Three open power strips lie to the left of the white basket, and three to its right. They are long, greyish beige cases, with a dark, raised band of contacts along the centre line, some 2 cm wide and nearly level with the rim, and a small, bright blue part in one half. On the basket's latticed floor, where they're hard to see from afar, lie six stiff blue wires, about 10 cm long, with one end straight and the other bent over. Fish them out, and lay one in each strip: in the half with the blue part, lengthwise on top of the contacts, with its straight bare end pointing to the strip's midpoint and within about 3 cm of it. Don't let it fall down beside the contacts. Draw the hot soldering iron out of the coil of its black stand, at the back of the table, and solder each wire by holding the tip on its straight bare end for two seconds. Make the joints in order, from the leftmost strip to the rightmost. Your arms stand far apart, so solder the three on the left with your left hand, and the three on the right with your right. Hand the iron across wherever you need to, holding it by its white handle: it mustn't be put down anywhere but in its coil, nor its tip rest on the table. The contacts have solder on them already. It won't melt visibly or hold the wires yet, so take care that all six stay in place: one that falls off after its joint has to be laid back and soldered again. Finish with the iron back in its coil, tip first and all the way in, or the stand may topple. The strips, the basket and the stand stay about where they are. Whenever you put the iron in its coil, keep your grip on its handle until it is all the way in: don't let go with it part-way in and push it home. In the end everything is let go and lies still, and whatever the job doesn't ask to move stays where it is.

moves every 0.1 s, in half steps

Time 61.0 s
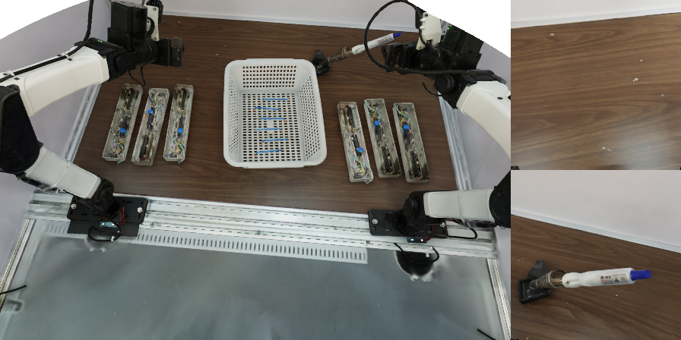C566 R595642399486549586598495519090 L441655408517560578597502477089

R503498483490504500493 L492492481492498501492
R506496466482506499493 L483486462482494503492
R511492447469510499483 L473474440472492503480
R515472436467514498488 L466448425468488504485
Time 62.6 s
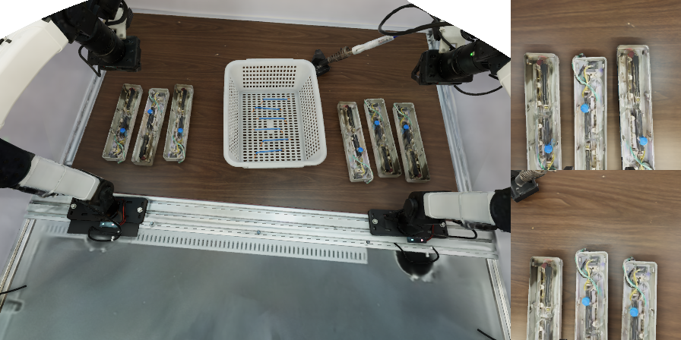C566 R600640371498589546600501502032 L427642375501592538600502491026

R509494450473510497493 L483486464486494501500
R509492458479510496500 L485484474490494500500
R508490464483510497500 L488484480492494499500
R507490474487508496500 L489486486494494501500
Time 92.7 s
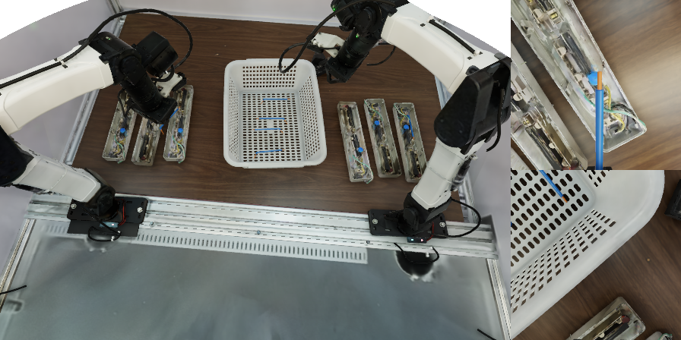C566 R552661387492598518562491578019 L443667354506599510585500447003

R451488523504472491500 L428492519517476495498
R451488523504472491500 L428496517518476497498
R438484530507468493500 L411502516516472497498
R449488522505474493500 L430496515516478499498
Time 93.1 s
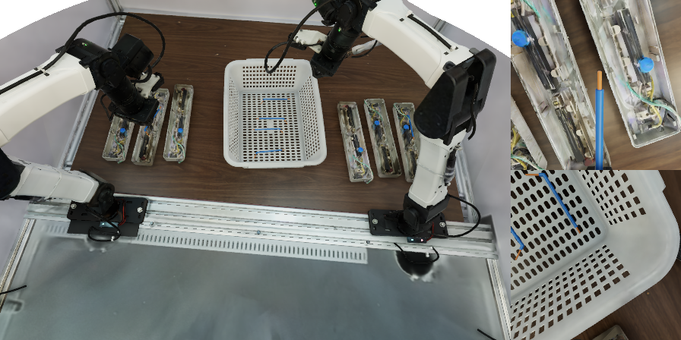C566 R540660391490598519549488586019 L430670355504599512593500463003

R455496518504472491500 L430496517516480499498
R459498518502472491500 L428498517516482499498
R449500523504468491500 L409506517516476499498
R458500516505472493500 L426500516516482499498
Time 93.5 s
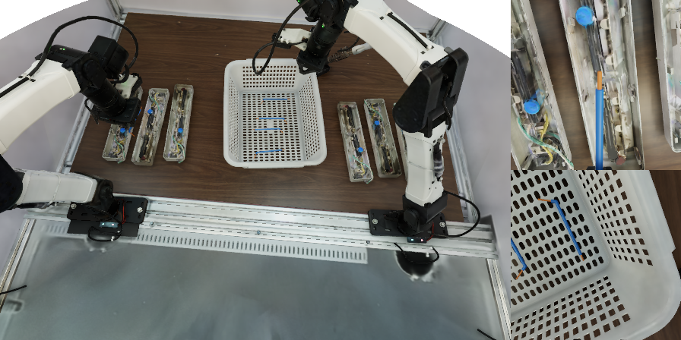C566 R533661394489598519539487591019 L419672355502599513597501475003

R465520508502470491500 L430498515516484501498
R474534505500466490500 L431500515516486501498
R474538513502466491500 L423502514514482501498
R478544512502466491500 L435500512514486501498
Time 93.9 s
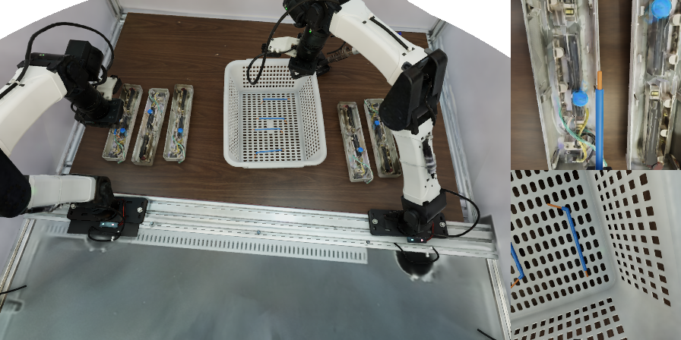C566 R528668395491598516524487596019 L407675355500599513599502490003

R481542509503470493500 L458494514514494501498
R486532511506474497500 L472492515516500501498
R490528510506478497500 L478490514514500501498
R493532505502482498500 L480488514514500501498
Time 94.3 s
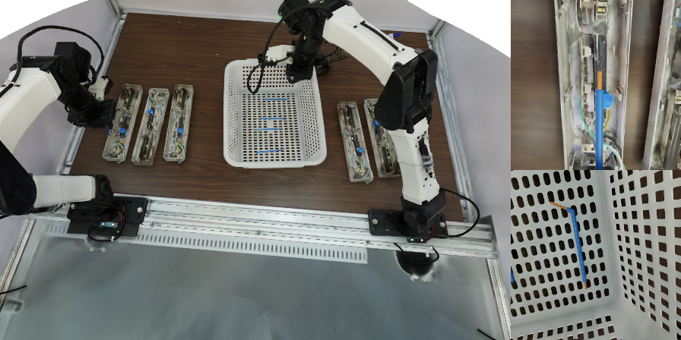C566 R526673396491598516513486598019 L403676355499599514600502493003

R493524505502484498500 L484488513514500501498
R492524503502486498500 L488488512514502501498
R492524501500488498500 L490488510513502502498
R494526501500488498500 L492486510513502502498
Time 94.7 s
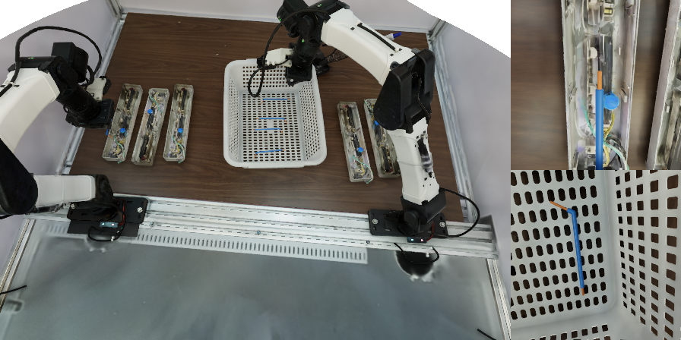C566 R525676396491598516508485599019 L402676356500599514600501494003

R494528501500488498500 L492486512513502502498
R494524499500490498500 L492486512513502502498
R494518499500492498500 L494486511513502502498
R494512499 L494486509513502502498
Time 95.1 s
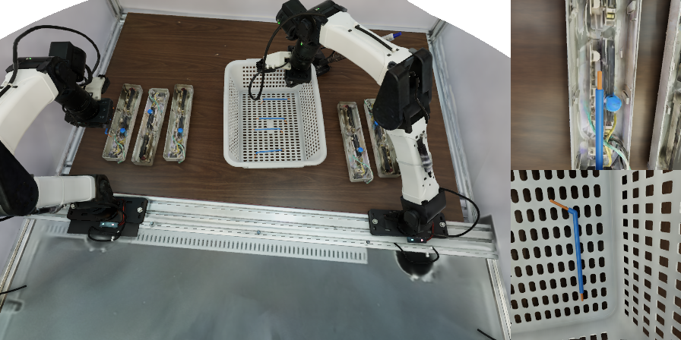C566 R525678397491598516504485599019 L401676356499599516600502493003

R496508499 L497490507508502501498
R495508497 L496496503
R495508497
R497508496
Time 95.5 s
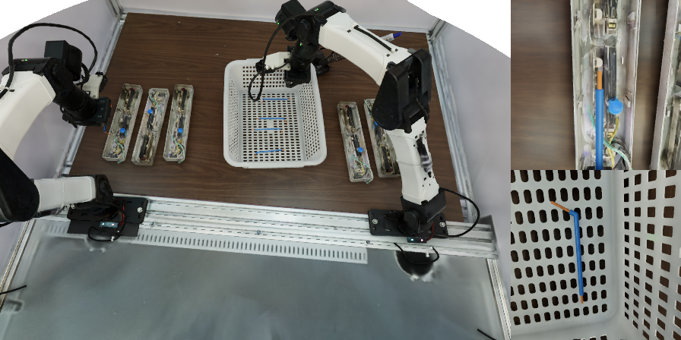C566 R525679396491598516503485599019 L401674357499598520600502492003

R498506498
hold
hold
hold
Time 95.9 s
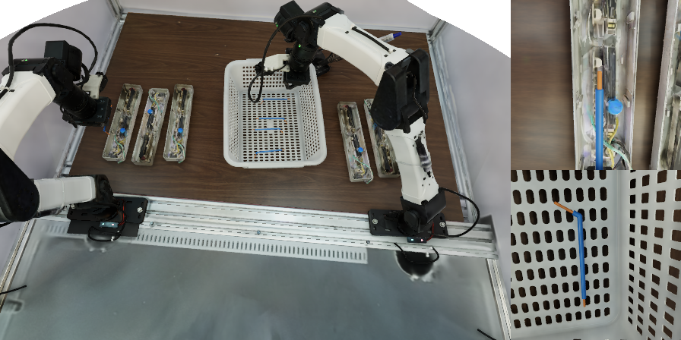C566 R524680396491598515502485599019 L401674357499598520600502492003

R500496502
R500496502
R500496502
R500496502
R500496502
R500496502
R500496500
R500496502
R500496500
hold
hold
R500496502
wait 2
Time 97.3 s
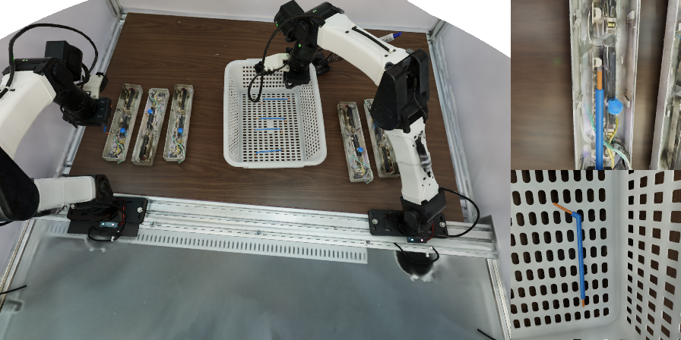C566 R524680396491598515502485599019 L401674357499598520600502492003

hold
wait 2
R498520498 L500518500
R495542497 L500536500
R495560493 L500552502
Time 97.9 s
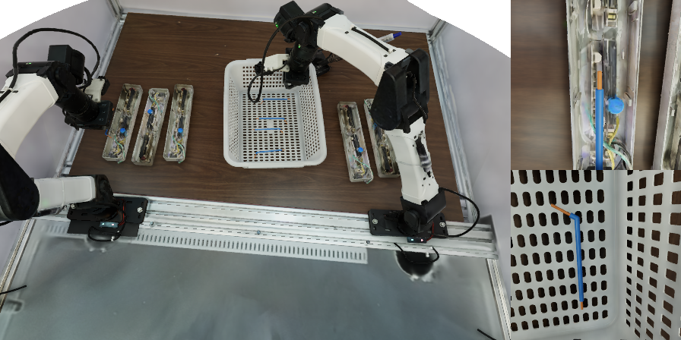C566 R524680397491598516502484599019 L401677356499598518600502492003

R492570489 L498548509
R489558494 L497538517508500501498
R485546497 L497528519510500500498
R486540499 L497522519510502500498
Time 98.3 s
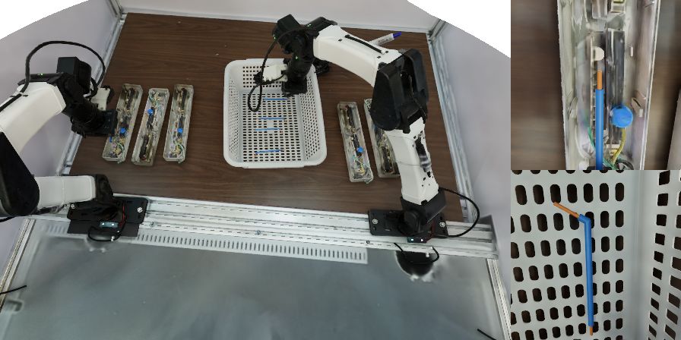C566 R524689395492599514501486599019 L401685355500599517600502493003

R489538496 L499518516508502501498
R493532495 L499510516506502501498
R495534493 L501506514506502501498
R497534492 L500506512
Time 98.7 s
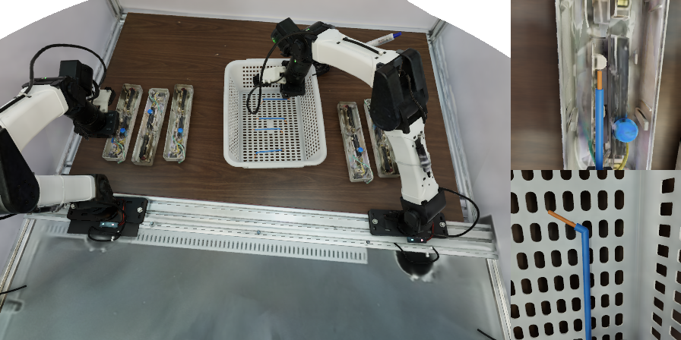C566 R523691396490598516501484599019 L400687356500598518600502493003

R499538492 L500510510
R500538490 L499508508
R500536490 L500506510
R500532490 L500504510
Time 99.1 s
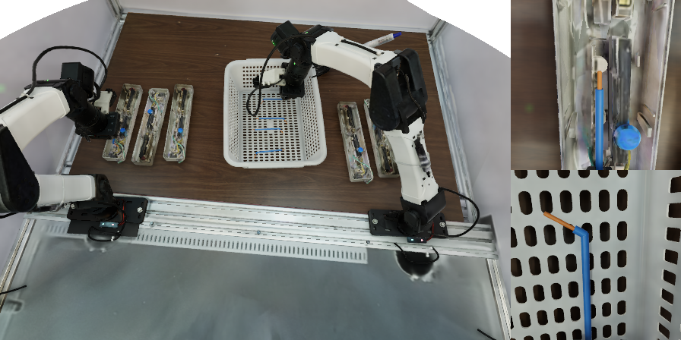C566 R523693396490598516501484599019 L400689356500598519600502493003

R500528490 L501504508
R500526490 L501502506
R500524490 L501500506
R500522490 L501498506
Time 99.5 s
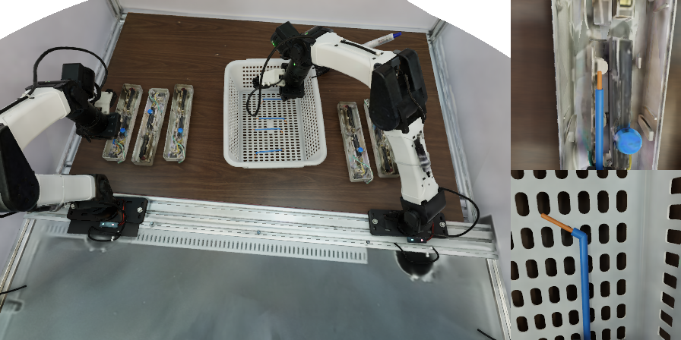C566 R523694396490598516501484599019 L400690356500598519600502493003

R500522488 L501498506
R500522488 L501498506
R500520490 L501498506
R501514494 L501498504
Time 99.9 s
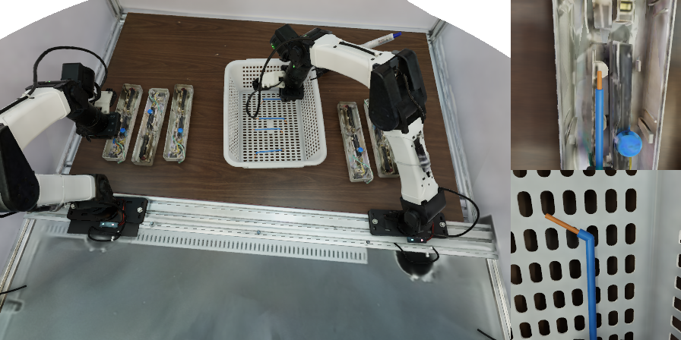C566 R523695395491598516502484599019 L400690357499598520600502493003

R501512496
R501512494
R501512494
R501512496498500498480 L502500502
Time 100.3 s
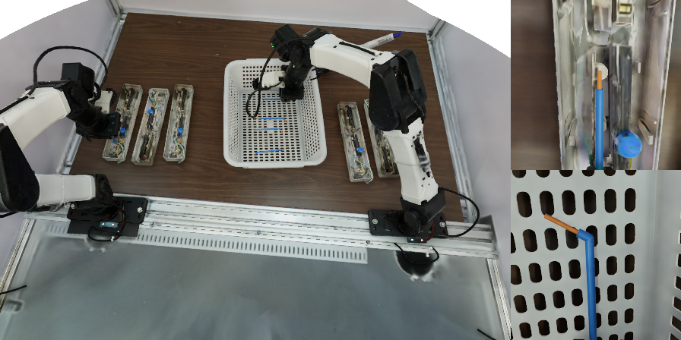C566 R523695395491598516502484599019 L400689357499598520600502493003

R501512494498500498480 L502502502
R501510496498500498490
R504510497
R502510498
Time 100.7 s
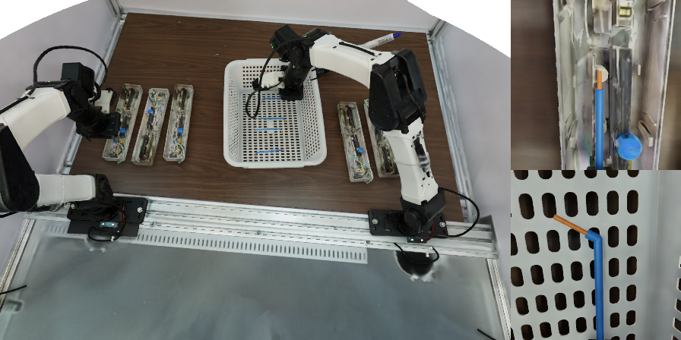C566 R522695395490598516502484599003 L400689357499598520600502493003

R502510498
R501510496 L500502498498500500514
R502510498 L500502498498500500512
R502508498 L500502498498500500511
R502510498
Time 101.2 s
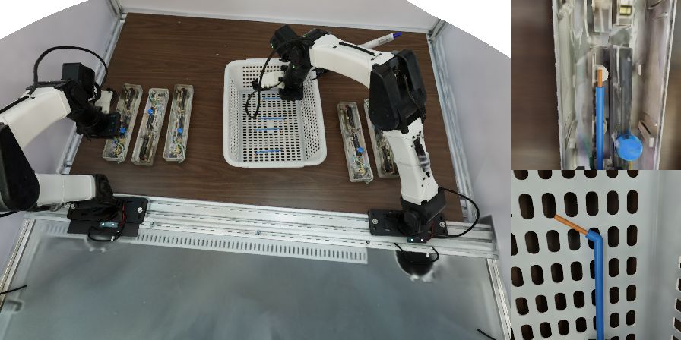C566 R522695395490598516502484599003 L400690357499598520600502493014

R502508498
R502508498
R502488498 L500486500
R502468498 L500474500
R505426495500514502498 L516448501500506500500
R506384497503526504498 L531424504502512500500
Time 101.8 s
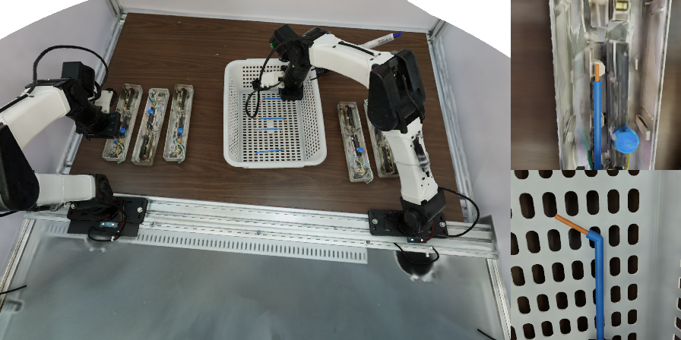C566 R523695394492599514504487599003 L401688357500598519600502491014

R508362499505536505498 L556420508502520500500
R505344505512538508498 L572434503500524500500
R507342505514540510498 L583452497496526501500
R512366500514530508498 L558470494496516501500
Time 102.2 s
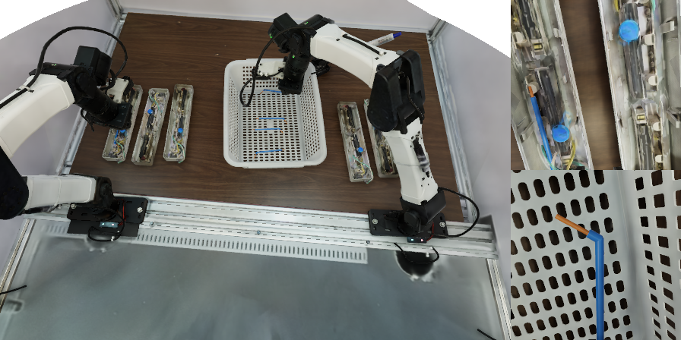C566 R522686394493599513520489597003 L414679359505598521596501473014

R518362501516532507498 L555470498496514503500
R524360500518534507498 L555468502498514502500
R529350501518538509498 L572460507498522502500
R523360502520530509498 L556464508500516502500
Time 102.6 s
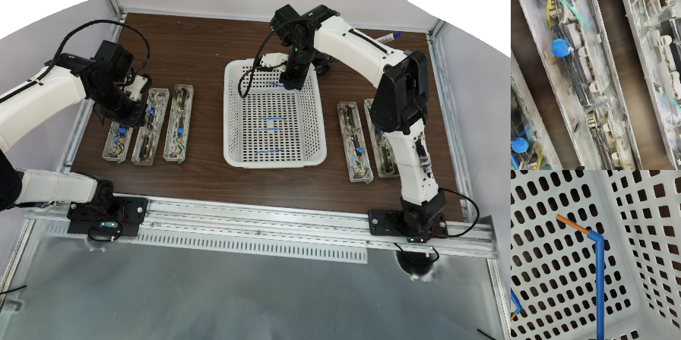C566 R525679394496599514534488593003 L425675359507598519592501460014

R536370496520530509498 L554466506500514502506
R549384491518532507498 L558466506500516502506
R564392484515536505498 L572460507501522504500
R557406490515530503498 L558466508500518502500
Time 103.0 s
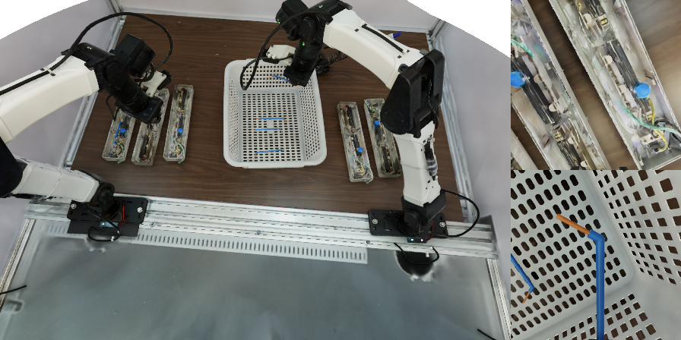C566 R528672392496599516545487589003 L434672359509598518587501451020

R565418488513532502498 L554466508500516502500
R579430488513534502498 L556466506500518502500
R594438481510540500498 L574460507500524502500
R576430492515532503498 L560466505500520502500
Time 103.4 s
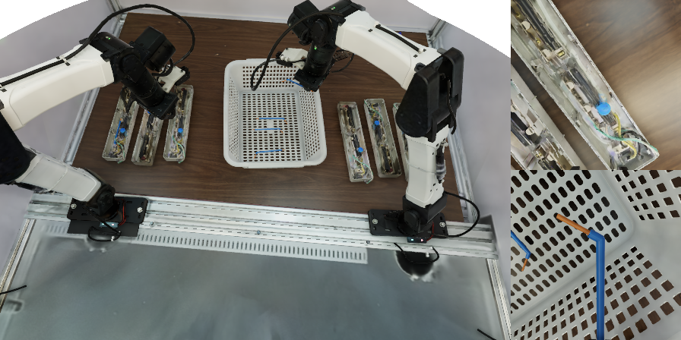C566 R538671386502599512558489581003 L446668361512598516579501439020

R569424500519532505498 L558468506500520502500
R570430495519534505498 L560470505500522502500
R583440487514538501498 L578466506500530502500
R568438494517530503498 L562472503500526502500
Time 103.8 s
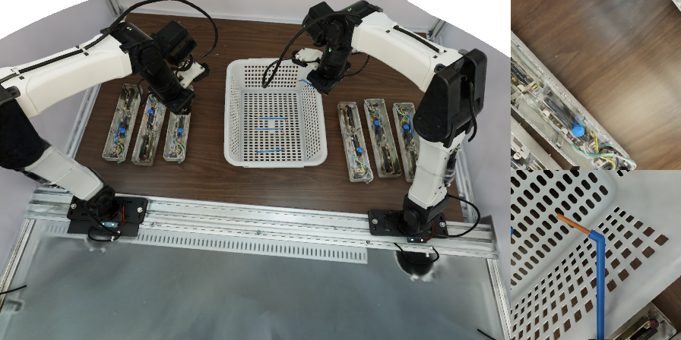C566 R546670383505599511567488573003 L455666362513598515573501432020

R569436498519532503498 L559478501500526502500
R572442493517532503498 L559480501500526502500
R585450485514538501498 L580476506500532502500
R568448494516530501498 L565480502500526500500
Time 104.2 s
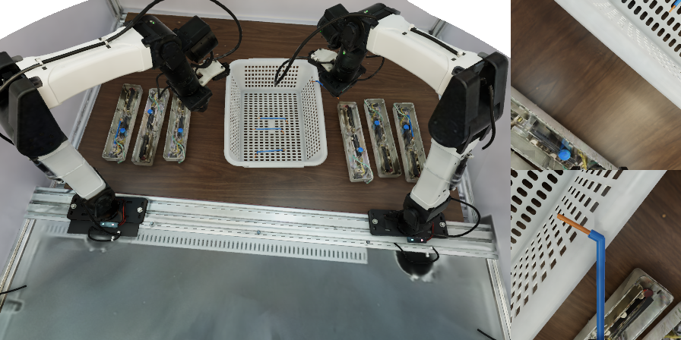C566 R556669380507599510578488561003 L468664364514598514562502421020

R570450493516532501498 L563484501500526500500
R570456491516532501498 L563486499498528500500
R582464483514536499498 L582482503500534500500
R570458491516530501498 L569486500498528500500
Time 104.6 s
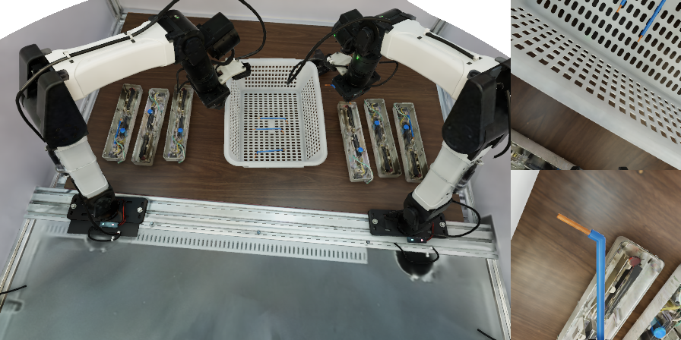C566 R566670376510599507586488549003 L479663365516598512551503414020

R568458494520532500498 L564492496498528500500
R568466492520532500498 L562490497496530501500
R581476485518538499498 L582486501498536500500
R566468494518530499498 L562490497498528500500
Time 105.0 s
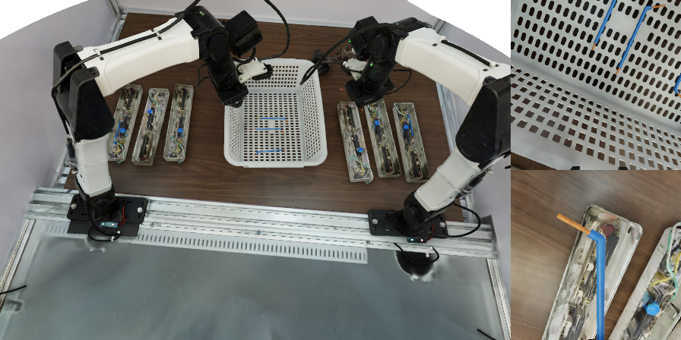C566 R575672373512599506592487536003 L491663367518598510538503408020

R571470497520532498498 L553510492496532503500
R574476493520534498498 L543524488496534503500
R579482486518536499498 L550524497498534500500
R577478488518536497498 L544536496498534498500
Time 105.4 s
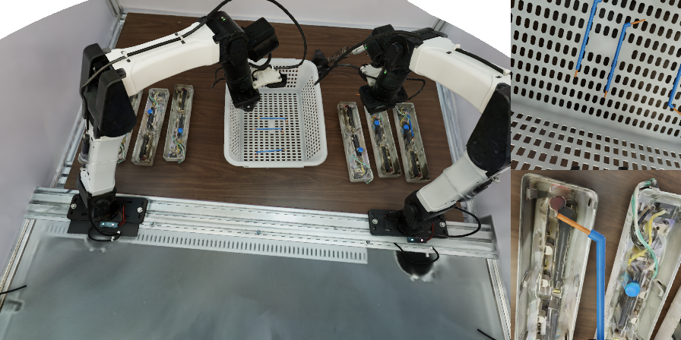C566 R585675369513599504597486521003 L497669366516598506525502403020

R564474496520530496498 L534536496497530496500
R553474500518524497498 L524530498499526494500
R549474499518520497498 L520526498501522494500
R543472502518518497498 L516530497499520496500
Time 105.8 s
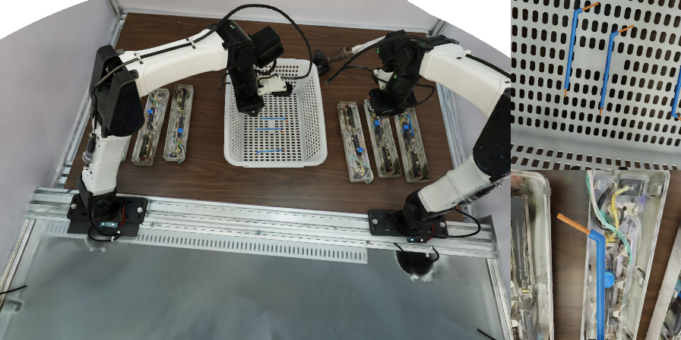C566 R591677367514599504599486510003 L500674366517598504514502401020

R535468504518514497498 L514526497499516496500
R532466506516512497498 L514522497499512496500
R530468507515510495498 L512520498499510496500
R531470504515510495498 L512518498499510496500
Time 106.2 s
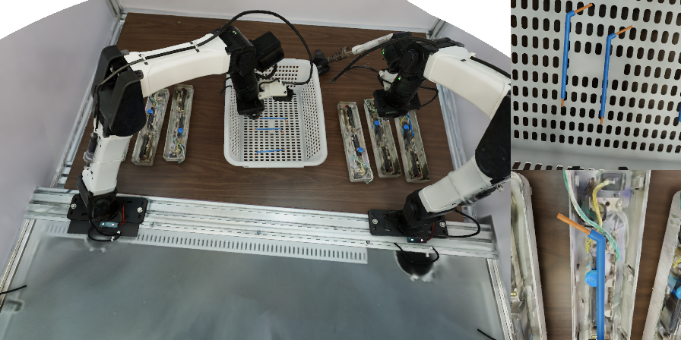C566 R593677367514599504599486505003 L501677366518598504509502400020

R533470502515510495498 L512520498498510498500
R533468502515510495498 L511522496498512498500
R530464507515510495498 L509516496498508498500
R524464508515506495498 L509508496497506496500
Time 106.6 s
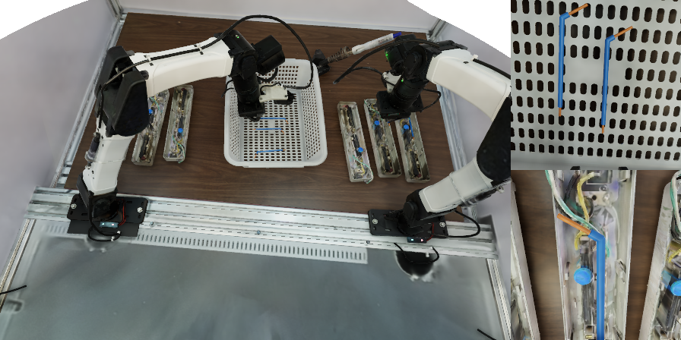C566 R595678366514599504599486502003 L501680367518598503505502400020

R520466509515504495498 L507500495497504496500
R518466507515504495498 L505500495
R520464507513504496498 L505500495
R520464507513504496498 L505500495
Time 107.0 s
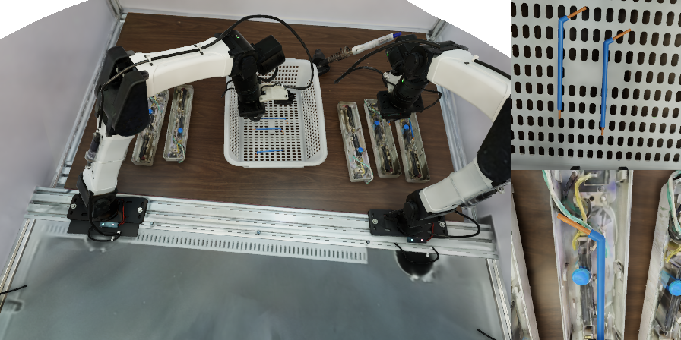C566 R596677366514599505599486501003 L502680366518598502505502400020

R518466507513504496498 L503500495
R511476506509502496498 L504500497
R505488505
R501496504
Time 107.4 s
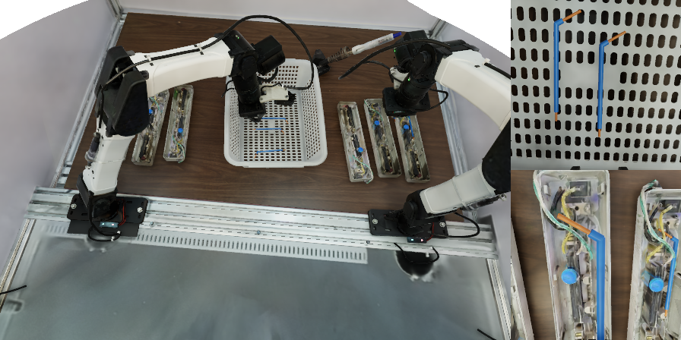C566 R598674366516598510599484499003 L502680366519598501504501400020

hold
R499498504
R497498505
R498500502
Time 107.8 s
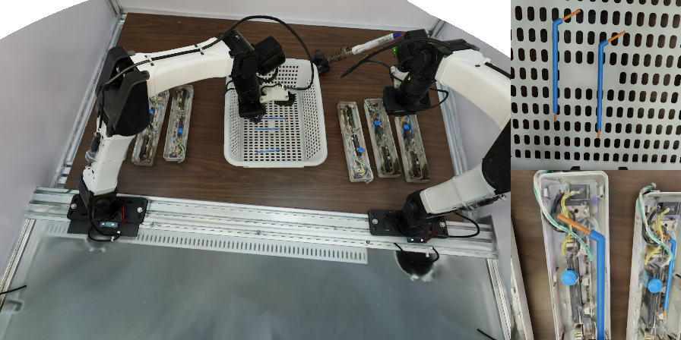C566 R598673367516598511599484499003 L502680366519598501504500400020

hold
R500504498
R500504498
R498504498
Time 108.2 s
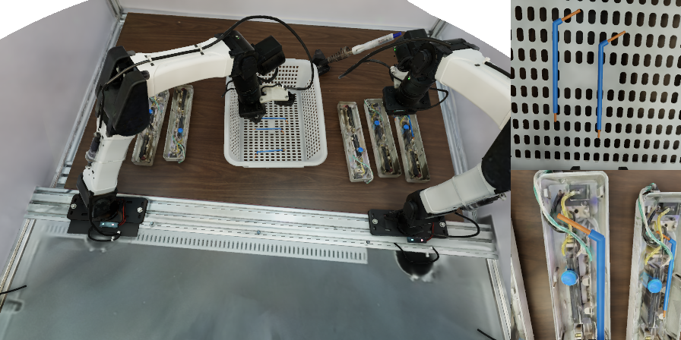C566 R598673367516598511599484499003 L502680366519598501504500400020

hold
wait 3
R498518498 L506518499
R497538496 L510536500502502500500
R499554494500498500498 L512552498
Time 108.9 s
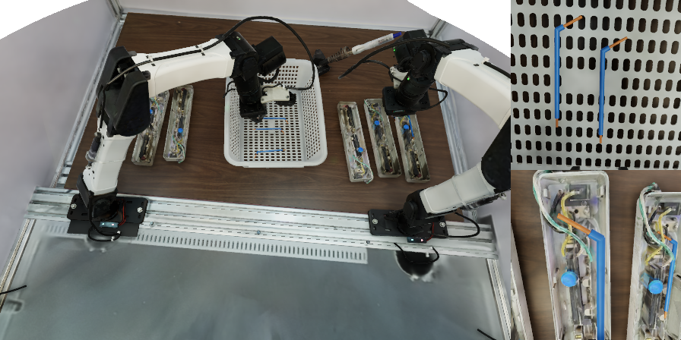C566 R598674367516598510599484499003 L503682366520598502503501400020

R498566490 L508562497
R499562494 L506560497
R498552500 L506548499
R496544501 L504538501500502500500
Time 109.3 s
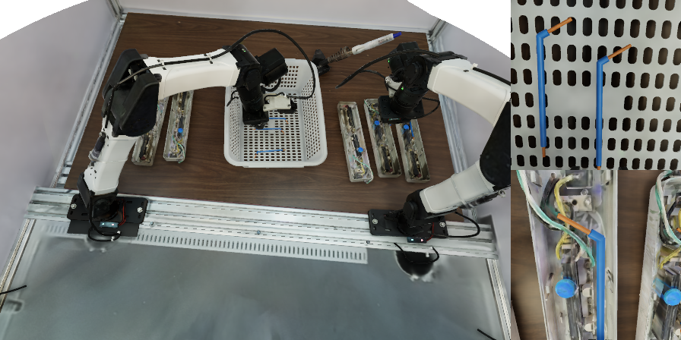C566 R598682366517598509599483499003 L505689366520598501502501400020

R496538499 L502532500
R497532496 L498526498
R497530494 L495528497
R497532494 L493528495
